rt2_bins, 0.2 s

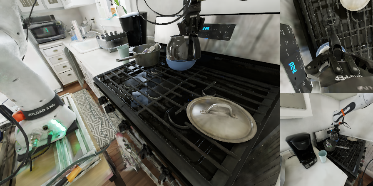R 666 -181 194, -7 -18 -98, -97 25 2, 31. Camera 128 -499 363, 42 66 -62, 78 -61 -12

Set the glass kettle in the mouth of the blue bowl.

0 128 128 128 128 128 128 49
